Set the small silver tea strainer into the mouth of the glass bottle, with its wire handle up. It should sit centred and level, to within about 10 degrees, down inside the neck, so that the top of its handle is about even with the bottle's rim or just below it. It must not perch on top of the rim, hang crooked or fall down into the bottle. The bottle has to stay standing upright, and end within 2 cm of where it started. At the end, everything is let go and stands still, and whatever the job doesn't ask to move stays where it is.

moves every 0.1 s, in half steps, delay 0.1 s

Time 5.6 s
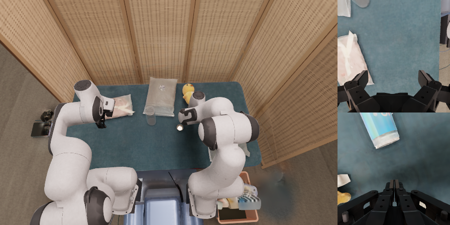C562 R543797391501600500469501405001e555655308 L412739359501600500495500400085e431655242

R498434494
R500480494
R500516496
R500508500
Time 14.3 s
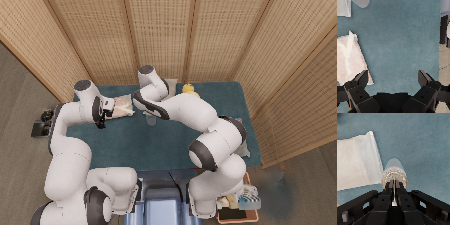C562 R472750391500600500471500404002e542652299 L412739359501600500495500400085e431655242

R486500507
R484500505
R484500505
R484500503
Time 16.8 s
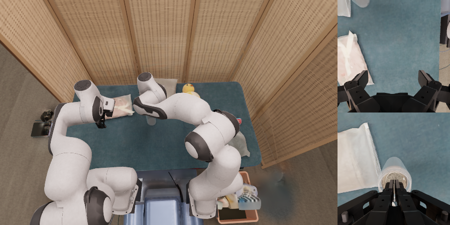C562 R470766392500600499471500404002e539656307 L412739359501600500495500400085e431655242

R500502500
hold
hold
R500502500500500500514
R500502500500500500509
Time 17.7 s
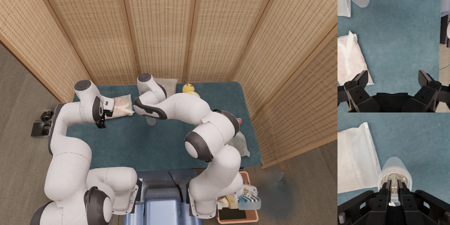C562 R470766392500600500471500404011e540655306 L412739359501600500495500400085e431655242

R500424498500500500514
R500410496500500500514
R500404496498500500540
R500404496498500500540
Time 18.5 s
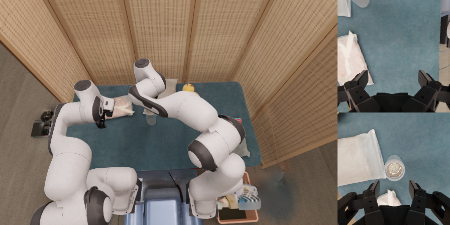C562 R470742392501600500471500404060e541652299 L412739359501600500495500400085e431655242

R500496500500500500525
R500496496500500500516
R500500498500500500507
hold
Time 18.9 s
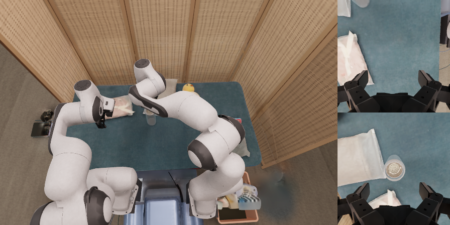C562 R470741392500600500471500404085e541652299 L412739359501600500495500400085e431655242

hold
hold
hold
hold
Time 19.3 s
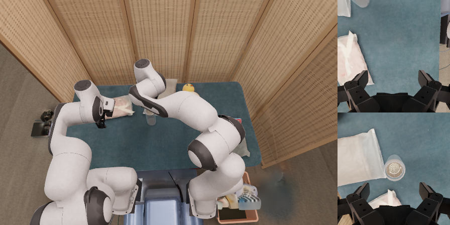C562 R470741392500600500471500404085e541652299 L412739359501600500495500400085e431655242

hold
hold
hold
hold
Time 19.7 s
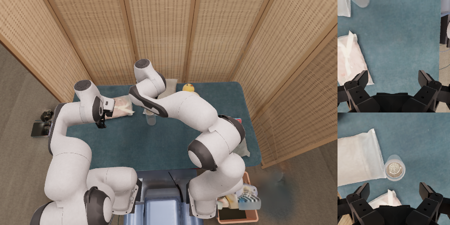C562 R470741392500600500471500404085e541652299 L412739359501600500495500400085e431655242

hold
hold
hold
hold
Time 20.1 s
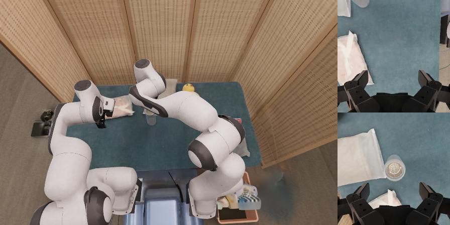C562 R470741392500600500471500404085e541652299 L412739359501600500495500400085e431655242

hold
hold
hold
hold
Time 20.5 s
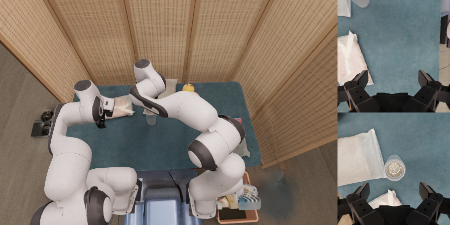C562 R470741392500600500471500404085e541652299 L412739359501600500495500400085e431655242

done
